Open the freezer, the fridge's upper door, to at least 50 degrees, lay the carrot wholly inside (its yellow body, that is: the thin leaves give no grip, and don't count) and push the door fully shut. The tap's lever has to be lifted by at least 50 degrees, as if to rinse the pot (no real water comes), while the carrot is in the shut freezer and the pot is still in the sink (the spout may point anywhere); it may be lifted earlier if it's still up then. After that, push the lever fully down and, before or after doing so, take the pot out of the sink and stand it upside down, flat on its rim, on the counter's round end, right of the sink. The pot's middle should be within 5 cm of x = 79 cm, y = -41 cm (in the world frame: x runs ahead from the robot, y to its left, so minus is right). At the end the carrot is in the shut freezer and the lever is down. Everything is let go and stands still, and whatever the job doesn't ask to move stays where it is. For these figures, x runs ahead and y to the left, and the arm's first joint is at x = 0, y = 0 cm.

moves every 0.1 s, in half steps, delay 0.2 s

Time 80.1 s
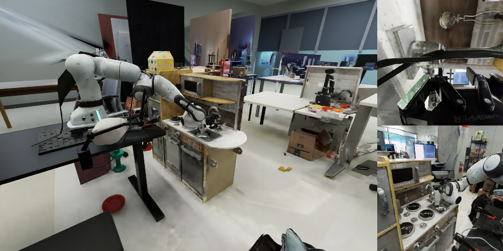C523 R570627582590513541511401507055e429548525

R493512496
R491516496
R491518496
R488518495
R486520495
R484522494
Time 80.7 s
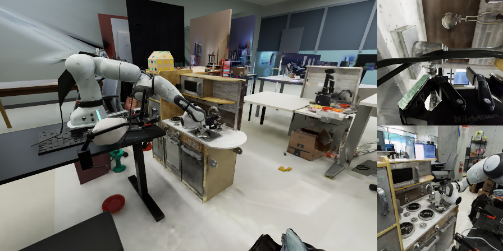C523 R570627582590513541512401507055e429548525

R483524492
R481524492
R480526493
R479528491
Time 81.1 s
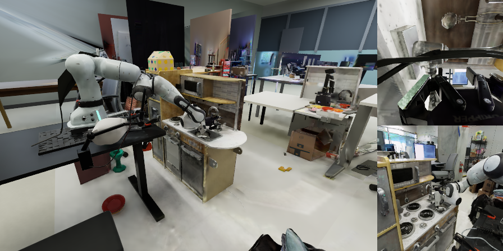C523 R570627581590511541510401506055e429548525

R477528492
R477528492
R478526494e512482476
R478526494e512482476
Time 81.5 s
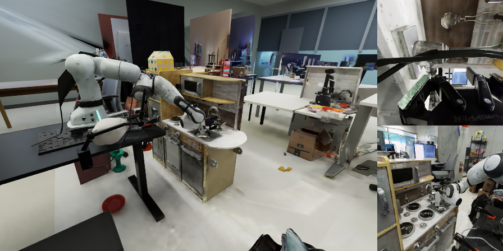C523 R569627581591510541509401505055e430548524

R478524495
R479522497
R481520497
R479518497
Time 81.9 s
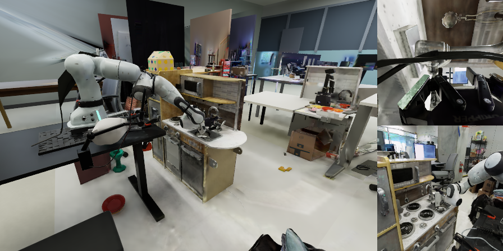C523 R569628580591511541510401504055e430546522

R477516498
R474514496
R475510498
R478504502
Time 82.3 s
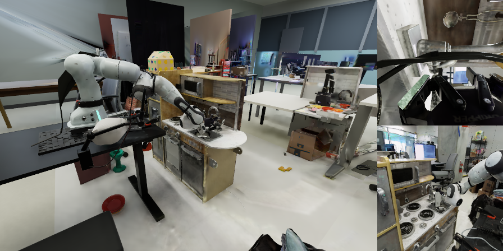C523 R568629580591512540511401505055e431545521

R485492504
R494480502
R499474498
R501476498
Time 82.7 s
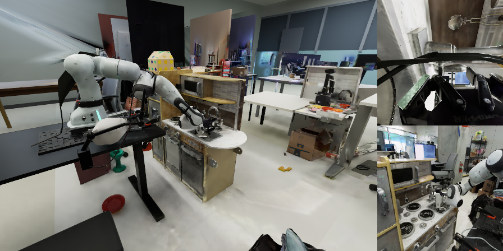C523 R566631580590514541513401506055e432544520

R499480496
R497484497
R497488495
R497488495
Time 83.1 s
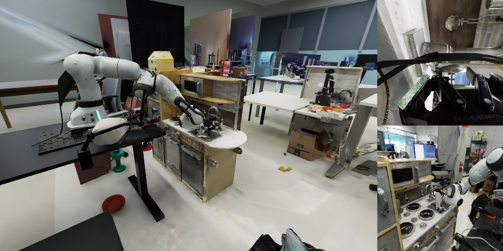C523 R566629581590514542512401506055e433542519

R498488494
R497492495
R493498498
R492504500
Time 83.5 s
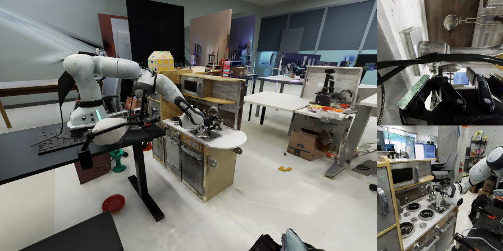C523 R567628580590512541511401506055e433541519

R491508504
R495506503
R499504502
hold
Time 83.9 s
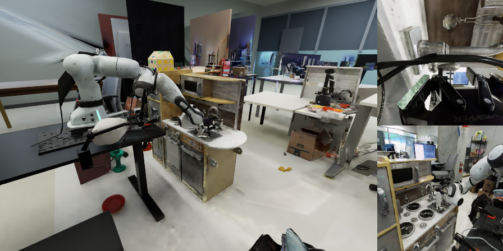C523 R566628580590513541511401507055e434539517

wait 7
R504502501
R504502501
R505506503
R505508505
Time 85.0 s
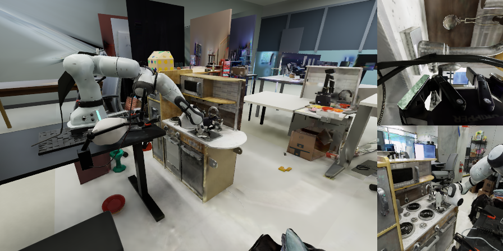C523 R566628580590513541511401507055e434539517

R505512505
R503516505
R503516503
R503516503
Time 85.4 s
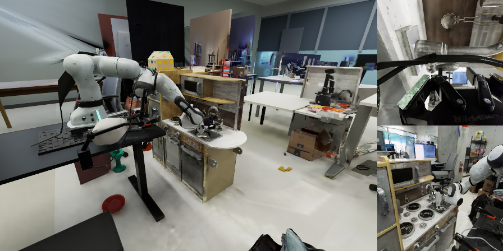C523 R567627580591512540510401507055e434540518

R503514503
R501514502
R501514502
R501514502
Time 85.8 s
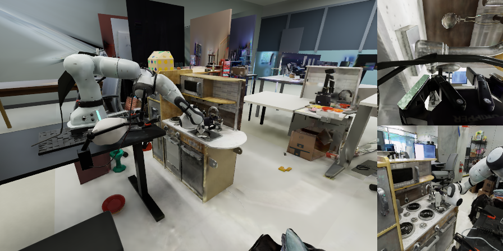C523 R567627580591511540509401507055e433542519

R501514502
R501510504
R501508504
R501506502
